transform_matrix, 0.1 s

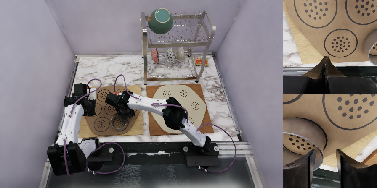R 187 128 57, 17 7 -98, 42 -91 1, 38. L 191 327 118, 32 -2 -95, -5 -100 0, 0. Camera -165 40 972, 50 0 -87, -1 -100 0
right matrix: 0.889 0.424 0.172 0.187 0.419 -0.906 0.066 0.128 0.184 0.013 -0.983 0.057; gripper: 0.038
left matrix: 0.945 -0.052 0.324 0.191 -0.049 -0.999 -0.017 0.327 0.325 0.001 -0.946 0.118; gripper: 0.000

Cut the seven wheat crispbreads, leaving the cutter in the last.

right matrix: 0.887 0.426 0.178 0.186 0.419 -0.905 0.077 0.133 0.194 0.007 -0.981 0.050; gripper: 0.028
